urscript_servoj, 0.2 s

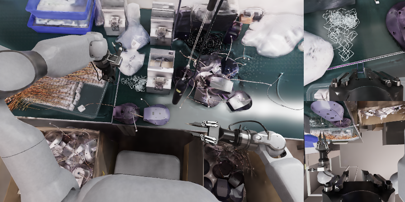R joints -130 14 77 117 -108 -16 65, 282 -153 210, 12 99 -5, -99 12 3, 29. L joints 114 70 -50 -84 -63 6 51, 525 213 42, -2 -5 -100, -98 17 1, 16. Camera 131 -29 890, 34 3 -94, 10 -99 0
servoj([-2.2765, 0.2530, 1.3522, 2.0432, -1.8776, -0.2867, 1.1409]) # right
rq_move(172) # right
servoj([1.9904, 1.2146, -0.8775, -1.4585, -1.0999, 0.1023, 0.8850]) # left
rq_move(209) # left

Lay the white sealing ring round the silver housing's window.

rq_move(168) # right
servoj([1.9442, 1.1926, -0.9038, -1.5096, -1.0044, 0.0340, 0.9157]) # left
rq_move(219) # left
